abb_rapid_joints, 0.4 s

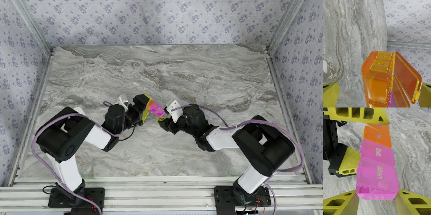R joints 39 94 30 39 -11 -5, 301 -19 91, 57 71 -42, 78 -63 0, 38. L joints -34 105 28 63 10 -87, 348 48 93, 71 -65 -26, 18 -18 97, 79. Camera -164 -15 963, 50 0 -87, -1 -100 -1
T_ROB_R: MoveAbsJ [39.2,94.0,29.7,39.1,-10.8,-4.9], vmax, fine, tool0;
T_ROB_R: g_MoveTo 37.7;
T_ROB_L: MoveAbsJ [-34.2,104.6,27.6,62.5,9.9,-87.1], vmax, fine, tool0;
T_ROB_L: g_MoveTo 78.9;

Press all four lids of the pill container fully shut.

T_ROB_R: MoveAbsJ [39.6,94.0,29.6,38.8,-10.3,-4.7], vmax, fine, tool0;
T_ROB_R: g_MoveTo 0.0;
T_ROB_L: MoveAbsJ [-35.7,105.1,26.9,65.0,4.3,-89.6], vmax, fine, tool0;
T_ROB_L: g_MoveTo 15.8;
